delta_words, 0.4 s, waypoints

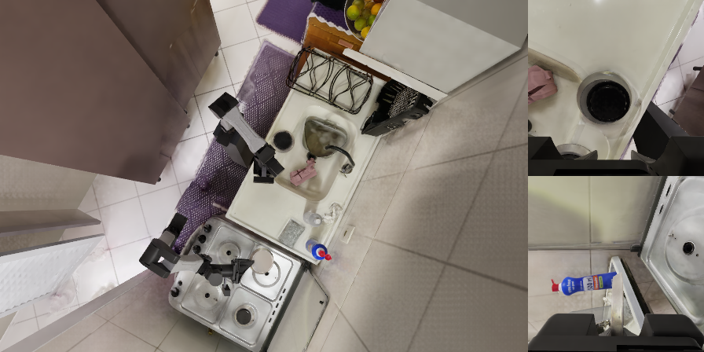R -61 1291 -275, 96 28 -8, -28 96 0, 13. L -4 1292 214, -6 99 -12, -100 -5 5, 44. Camera 1466, 0 99 10, 100 0 0

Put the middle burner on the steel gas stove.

R left 112 down 32 near 110 tipaway 1 cw 20 tipleft 5 close 13 L left 36 down 12 away 7 tipaway 3 ccw 36 tipright 1
